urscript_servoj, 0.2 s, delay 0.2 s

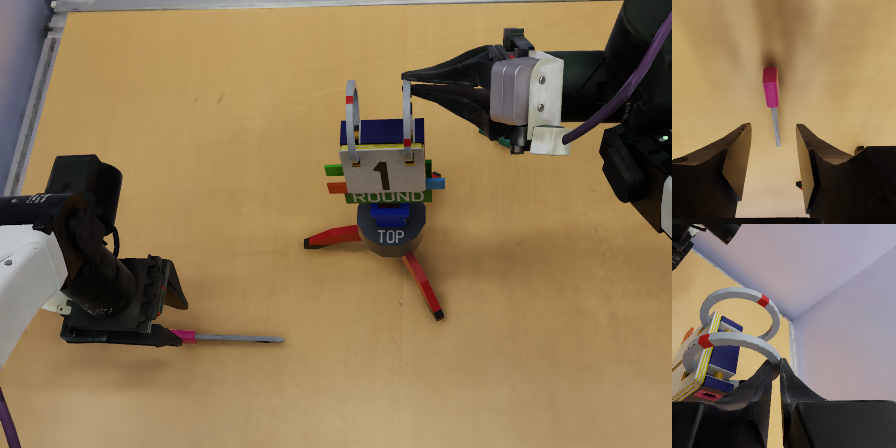R joints 20 102 78 27 -70 -44, 396 7 305, -1 100 0, 70 1 72, 8. L joints 2 89 58 -59 0 -87, 258 280 60, 0 0 -100, 100 -2 0, 39. Camera 2 -2 854, 43 12 -90, 6 -99 -10
servoj([0.3552, 1.7831, 1.3646, 0.4668, -1.2216, -0.7603]) # right
rq_move(231) # right
servoj([0.0346, 1.5488, 1.0162, -1.0375, 0.0024, -1.5120]) # left
rq_move(137) # left

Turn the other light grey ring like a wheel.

servoj([0.3314, 1.8654, 1.4807, 0.4230, -1.2450, -0.2444]) # right
rq_move(255) # right
rq_move(134) # left
